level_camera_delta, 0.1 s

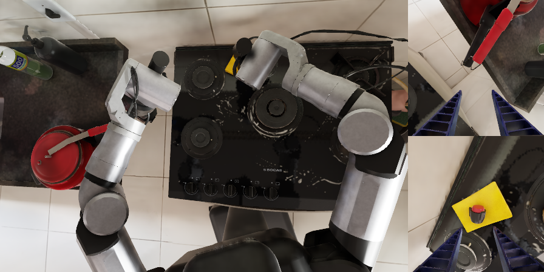R 14 830 295, -7 94 33, 49 32 -81, 53. L -336 720 134, -54 84 -7, -71 -42 56, 52. Camera 896, -15 99 7, 99 15 0

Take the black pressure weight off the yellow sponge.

R503503502500501498499 L500500500500500500501
